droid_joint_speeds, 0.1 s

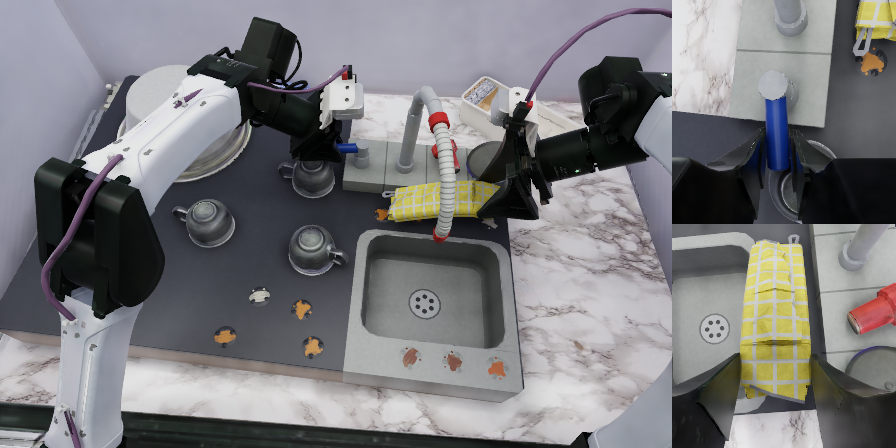R joints -3 106 93 -69 -53 -79, 375 -212 181, 13 80 -59, 98 -17 -2, 57. L joints -22 134 124 -45 45 57, 487 8 148, 10 -80 -59, -99 -1 -15, 17. Camera 3 1 695, 52 1 -85, 1 -100 0

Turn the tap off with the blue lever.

[0.00, 0.00, 0.00, 0.00, 0.00, 0.00, 0.81, 0.01, -0.02, -0.05, 0.05, 0.03, -0.01, 1.00]
